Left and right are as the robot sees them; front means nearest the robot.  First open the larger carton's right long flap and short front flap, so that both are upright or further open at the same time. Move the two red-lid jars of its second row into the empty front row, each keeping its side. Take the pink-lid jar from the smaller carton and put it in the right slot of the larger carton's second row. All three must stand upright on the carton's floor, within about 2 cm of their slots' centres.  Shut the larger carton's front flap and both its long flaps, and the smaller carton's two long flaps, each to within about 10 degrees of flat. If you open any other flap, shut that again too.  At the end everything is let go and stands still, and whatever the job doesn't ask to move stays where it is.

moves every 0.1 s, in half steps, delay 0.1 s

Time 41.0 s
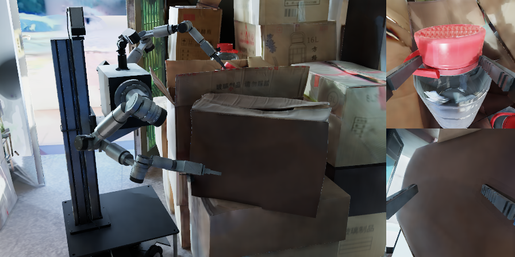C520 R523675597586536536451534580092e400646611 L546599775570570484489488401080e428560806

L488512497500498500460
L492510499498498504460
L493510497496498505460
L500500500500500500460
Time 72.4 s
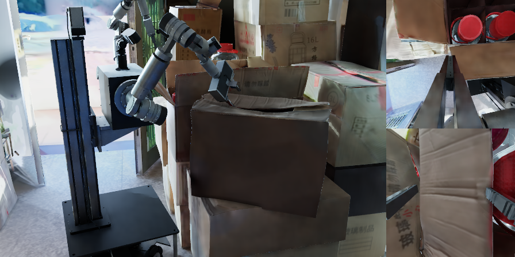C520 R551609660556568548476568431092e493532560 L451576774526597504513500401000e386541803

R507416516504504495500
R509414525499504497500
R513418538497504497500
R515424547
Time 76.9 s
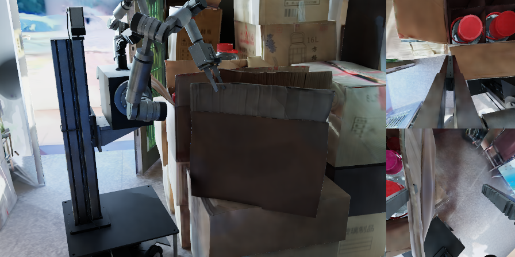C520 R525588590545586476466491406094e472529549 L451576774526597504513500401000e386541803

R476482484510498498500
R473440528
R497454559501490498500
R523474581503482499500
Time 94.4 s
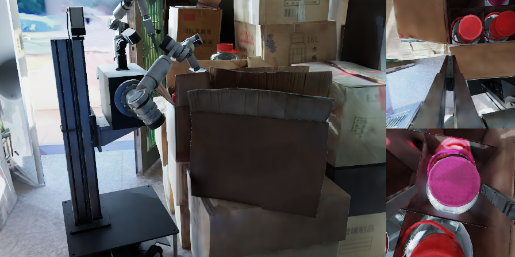C520 R528623725547586522544499410093e487556638 L451576774526597504513500401000e386541803

R499374497506472492500
R499374487506474492460 L457506467498500504500
R498378478505476493460e507454447 L415512433497500507500
R499386456504484495460e509456441 L404512423500502506500
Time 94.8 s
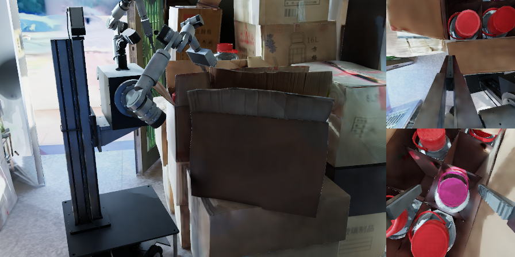C520 R527596723545582535562499421069e487544627 L443578766523597502514499401000e382540801

R496392438503490499460 L402512423500500506500
R503402425501502498460 L415524433500500506500
R509412421503512497460 L430536443500502506500e506504507
R518440430502528494471 L464558466e523518527
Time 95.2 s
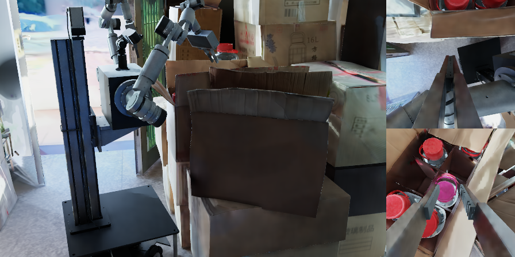C520 R529573706549580535559499419010e485536616 L424585751518598502513500401000e376540800

R526470442503542493484 L498580488
R531488446505550489500 L512590498
R536492444505558489500 L514594502
R541504452502552490500 L516596502
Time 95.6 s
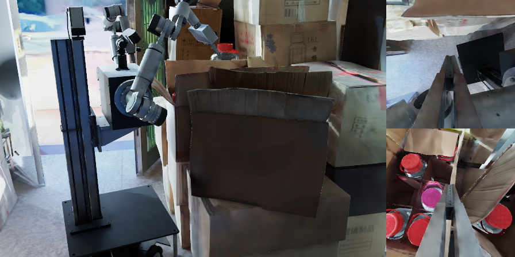C520 R535571695563576517528499404000e481534616 L425602750518598502513500401000e380544805

R546514463502546490500 L517596501e530524527
R555538477502528494500 L536542506e541514517
R563560489501514498500 L554490511500500500500
R545562475499506502500 L569450516502500496500
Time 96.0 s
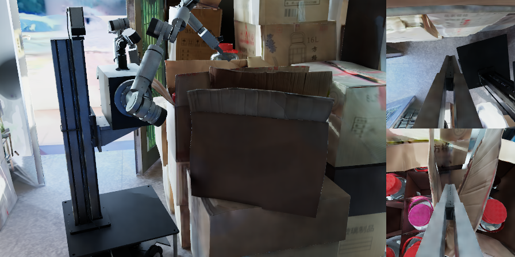C520 R547578689569572503505499400000e481536618 L433612751519598502513499401000e386546808

R524556458498500504500 L579428519502500496500
R496544425499498508500 L590438522500498494500
R470534401500498511500 L599452523500500494500
R466546399500498515500 L605468524500500494500
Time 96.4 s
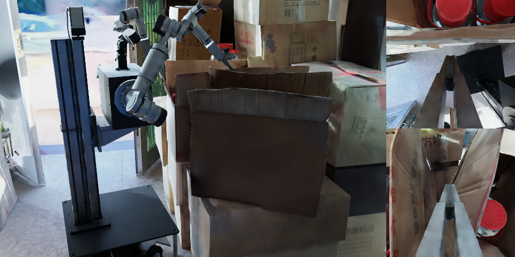C520 R547588674566575503506498400000e488532605 L453598755523597502512499401000e394544805

R469566412501498520500 L609482525501498492500
R479576435501498520500 L610502526501500492500
R485580453499496517500 L609520524502500494500
R490568472498498514500 L603542523500500494500
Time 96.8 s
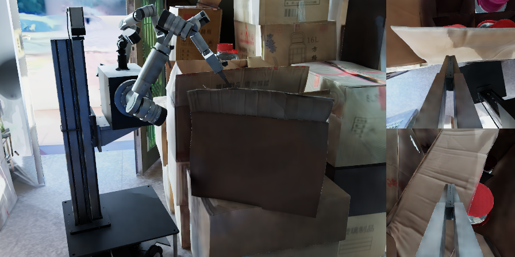C520 R542604660555583504509499400000e493530589 L476597761528596504513500401000e406545804

R493558480499498513500 L597558523501500492500
R495510491500500506500 L583576519501500492500
R499464497 L571588516501500492500
R500450500 L548580509
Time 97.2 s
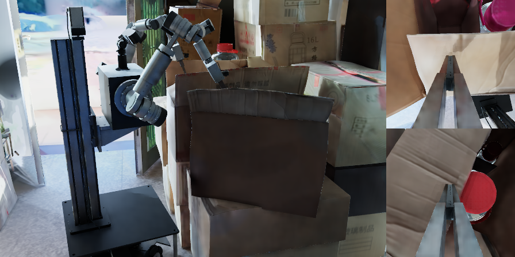C520 R541606657550586504509499400000e496531585 L496615766534594504513500401000e415550806

R498448499 L526566504502500496500
R500470500 L518560503502500496500
R500494500 L516558504500500496500
L507510503
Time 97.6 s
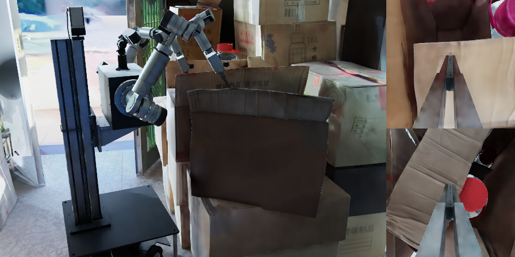C520 R542600657550586504509500400000e494530585 L500626766537593504513500401000e418554807

L502462501
L500446500
L498448499
L500472500
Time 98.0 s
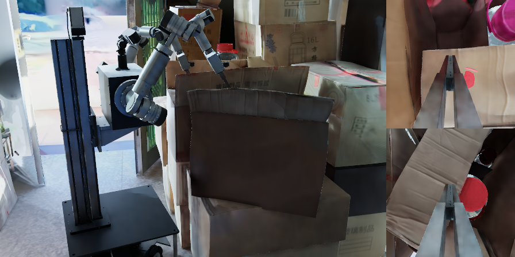C520 R542600657550586504509499400000e494530585 L500617766538593504513499401000e418553807

L500494500
hold
hold
R485464463 L498454525
R470426427 L498406553
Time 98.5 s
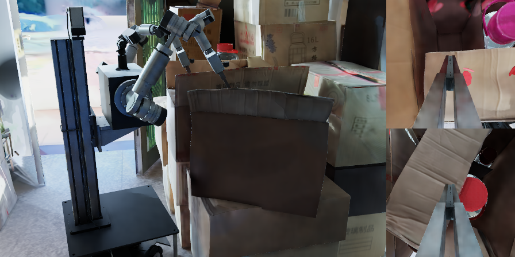C520 R540598654550587503509498400000e493529581 L500613769537593504512500401000e416551806

R467412417 L497390559
R467412417 L495392559
R462426413 L487402564501498498500
R457438411 L476414568
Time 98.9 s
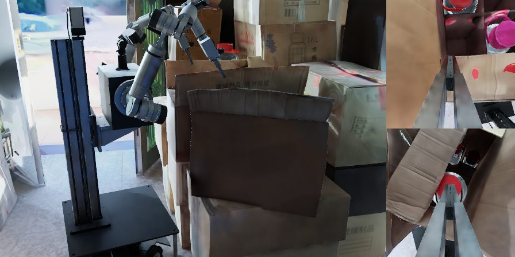C520 R531578633550586503508499400000e484528564 L498587784538592505513500401000e410548805

R448460405 L459434578500494494500
R442480400502502501500 L443452587501490492500
R438488399502504501500 L437462591502492490500
R435492395 L433468594503492488500
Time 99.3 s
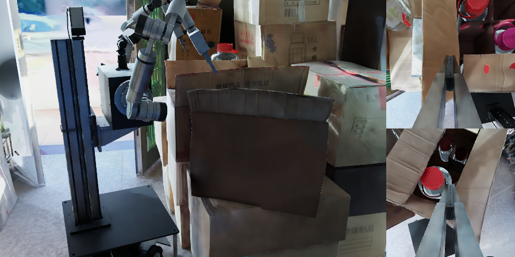C520 R520574614550587503507499400000e476531548 L488577801543590508518500402000e403549809

R435496395500504500500 L459498574501492492500
R436498398501504498500 L487528553500494496500
R464520425 L517558531
R491540449502502501500 L537580515
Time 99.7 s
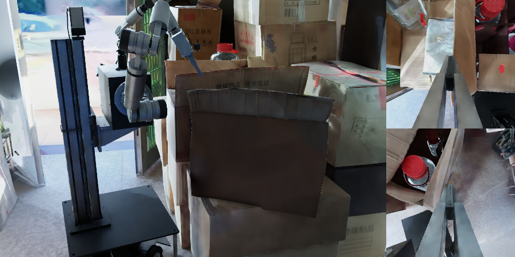C520 R508575593550586501505498400000e469538532 L484582813546588511522501402000e395556816

R521562476 L543586511
R541578495 L543584511
R547576506 L536540471500502500500
R547568513 L528496433
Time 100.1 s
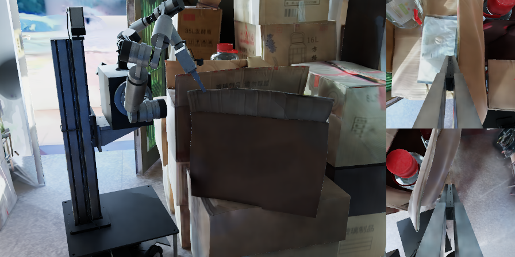C520 R515590591550587502505499400000e472543527 L492598813545589511522501402000e399560818

R540518551 L526468411500504500500
R536470586 L523454401
R538466602 L525464393500506500500
R537478604 L525478391502508501500
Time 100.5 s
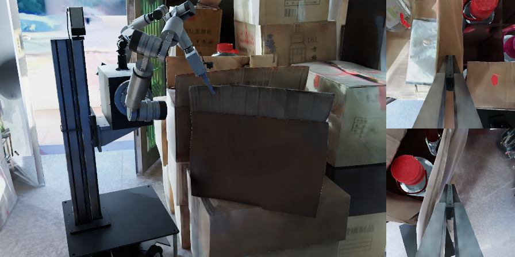C520 R524589609549587502505500400000e479536540 L498590789546589509518501402000e406550809

R537502604 L524496391503506499500e528456449
R537524604 L525510387501508498500e528462449
R533550594 L523526393500508500500
R528572585 L522542399502506501500
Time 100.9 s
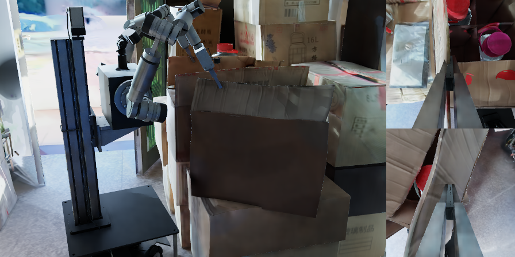C520 R532595630550587502505500400000e486530559 L504593765547588507513501401000e414544800

R522576563 L521560407500508500500
R515578543 L518574414500508500500
R510568528 L514582430500506500500
R506558518 L510588444502508501500
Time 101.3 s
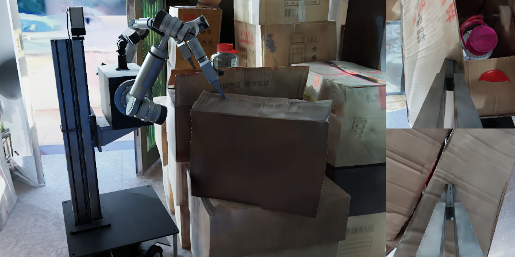C520 R535609639550587502505500400000e490529568 L507606749548588504509500400000e420543794

R503508508 L507574462502506501500
R501462503 L505560478499504502500
R499448502 L504556484
R500448500 L505554487500504500500
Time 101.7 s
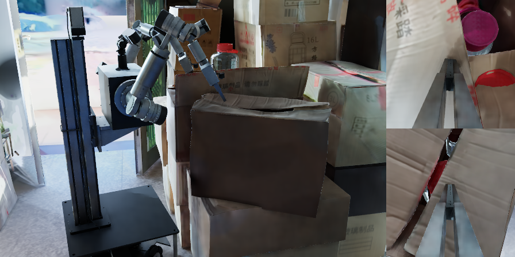C520 R535605640550587502505499400000e491529570 L509622743547588503505501400000e426545793

R500470500 L501510492
R500494500 L499462497
L500446500
L500448500
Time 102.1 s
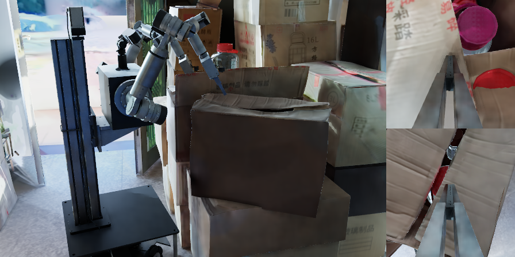C520 R535602640550587502505499400000e490529570 L509617742547588502504500400000e426545792

L500472500
L500494500
hold
hold
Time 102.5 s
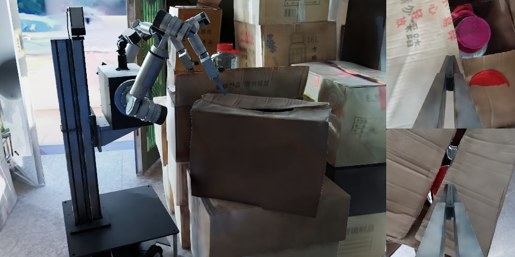C520 R535602640550587502505499400000e490529569 L509614742548588502504500400000e423544793

hold
R508472538502472496500 L469482533500500500540
R517448574503442493500 L438464567500500500540
R519442584506436492500 L431458578498498499540
R519440584506436492500 L429458577498498499540
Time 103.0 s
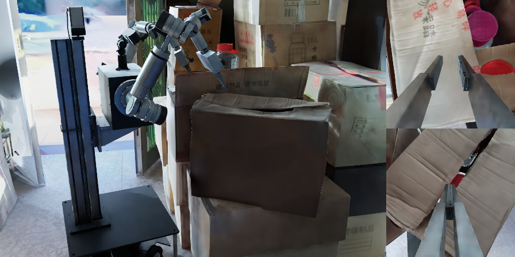C520 R538594652549585520539500408000e495531568 L499609753547588502504500400035e414546801

R518440583505434493500 L429458577501500498540
R518442581505436493500 L429458579501500498540
R520462577506446496500 L429460577498500499531
R521480576504454495500 L430460575498498499518
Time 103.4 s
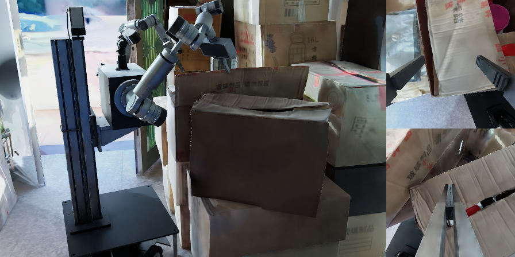C520 R543581672536581547580499440000e505538570 L481599772547588502504501400090e396553813

R527522565502472496500 L429458577500498500505
R528556557502488501500 L429460577
R527570555 L461478542
R527572555 L490494509
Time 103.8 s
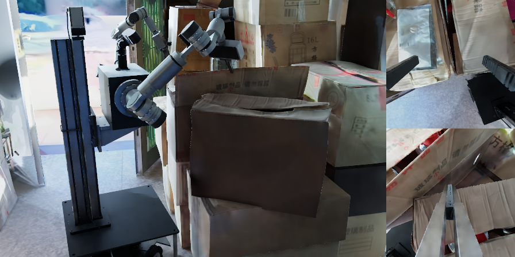C520 R548590684531580551585500448000e512542578 L470592784547588503505501400092e387558818

R506538580
R483504603500496500500
R473498612500494500500
R473502612498494499500
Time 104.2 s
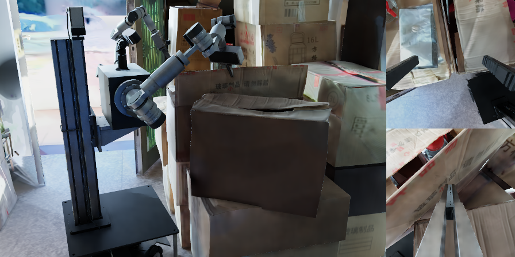C520 R547594704531580552586500449000e513546595 L470592784547588503505501400092e386558818

R475526607498494499500
R475554602500492500500
R479574589500492500500
R479588576500492500500
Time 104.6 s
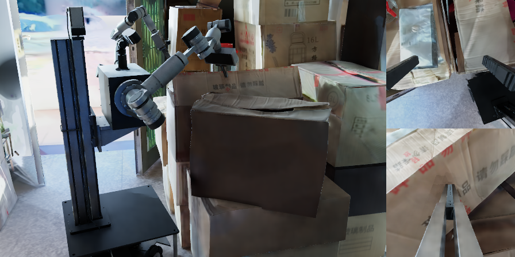C520 R542604726528580553589499454000e511552614 L470592784547588503505501400092e386558818

R487586553500492500500
R493584532499492502500
R497570518
R498562510500496500500
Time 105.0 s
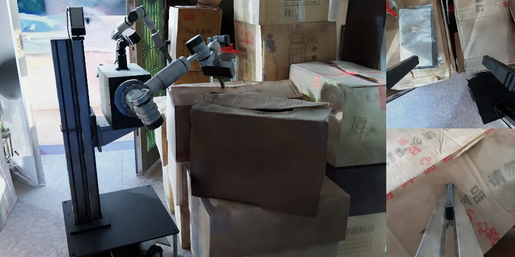C520 R540621734525580555591500459000e512560621 L470592784547588503505501400092e386558818

R497498503
R499438497
R491428470500506500540
R482440443500512500540
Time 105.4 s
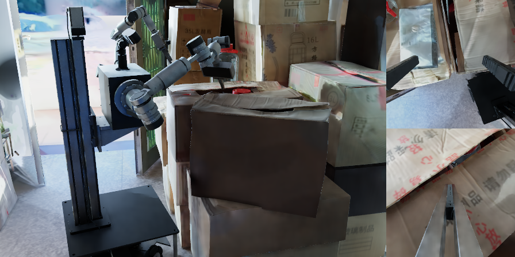C520 R538615732525580554591500459008e512557619 L470592784547588503505501400092e386558818

R472444426498514499540
R473448413498516499540
R470450410498516499540
R472448411500516500540
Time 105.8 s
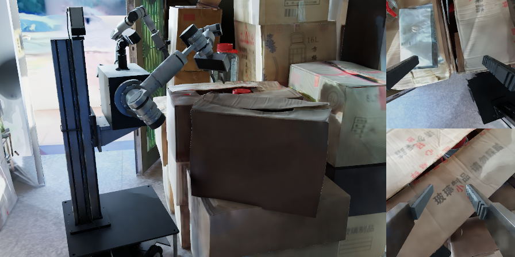C520 R532603712532581550585499447068e507544604 L470592784547588503505501400092e386558818

R471448412500516500531
R472450411500516500518
R485470448500510500500
R498490488
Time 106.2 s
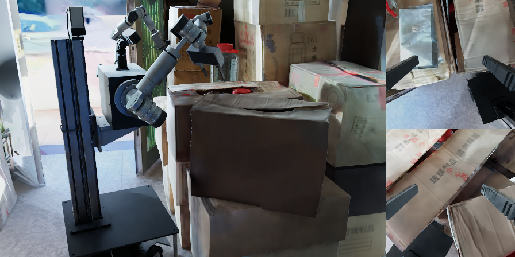C520 R527595698536581546579499439092e503537593 L470592784547588503505501400092e386558818

hold
hold
hold
hold
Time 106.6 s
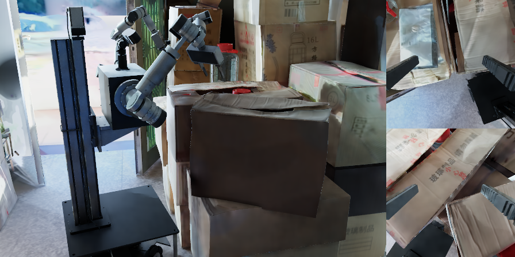C520 R527595698536581546579499439092e503536592 L470592784547588503505501400092e386558818

hold
hold
hold
hold
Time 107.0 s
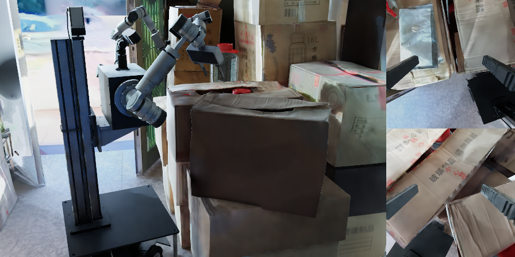C520 R527595698536581546579499439092e503536592 L470592784547588503505501400092e386558818

hold
hold
hold
hold
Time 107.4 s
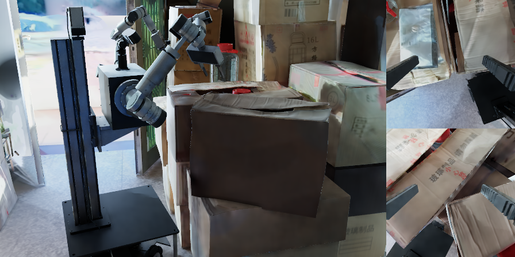C520 R527595698536581546579499439092e503536592 L470592784547588503505501400092e386558818

done
